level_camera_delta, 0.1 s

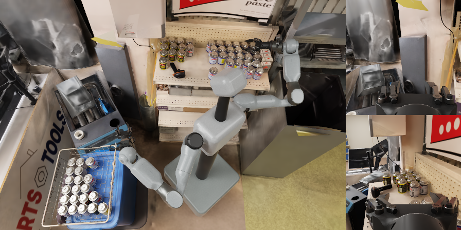R 513 1227 1323, -91 28 32, 33 0 94, 89. L -332 1375 750, -28 32 91, 96 7 27, 56. Camera 1503, 0 86 51, 100 0 0

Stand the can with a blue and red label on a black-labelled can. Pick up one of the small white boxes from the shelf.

R503517485494503492500 L482519479484502507499
